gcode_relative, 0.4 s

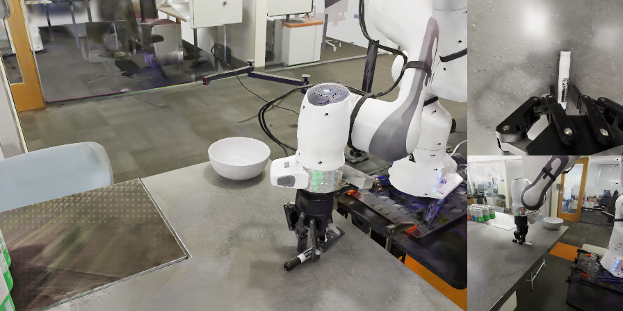R 525 133 17, 0 0 -100, -14 99 0, 33. Camera 984 602 582, -45 -76 -47, -86 51 0

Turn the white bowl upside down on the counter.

G91 G1 X-0.1 Y0.4 Z11.7 A-1.1 B0.0 C-0.3 S35.6
